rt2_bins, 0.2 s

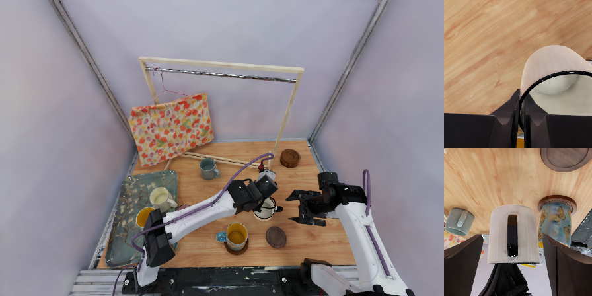R 211 -257 194, 22 22 -95, -97 9 -21, 69. L 249 -118 185, 51 -33 -80, -57 -82 -3, 6. Camera -55 1 873, 66 1 -75, -1 -100 -3

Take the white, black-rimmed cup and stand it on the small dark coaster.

0 129 133 123 130 127 127 57 129 128 129 127 127 129 255
